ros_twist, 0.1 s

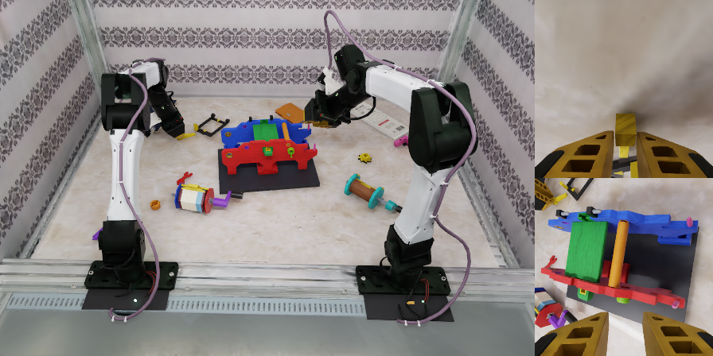R 357 -109 181, 34 55 -76, 26 -84 -48, 21. L 505 283 24, 13 -25 -96, 89 46 1, 12. Camera -534 -14 820, 73 2 -69, 2 -100 0

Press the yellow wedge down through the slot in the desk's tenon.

right_twist: {linear: {x: -0.056, y: -0.098, z: 0.048}, angular: {x: 0.09, y: -0.57, z: 0.38}}
right_gripper: {position: 0.020}
left_twist: {linear: {x: -0.007, y: -0.001, z: 0.025}, angular: {x: 0.00, y: 0.00, z: 0.00}}
left_gripper: {position: 0.000}
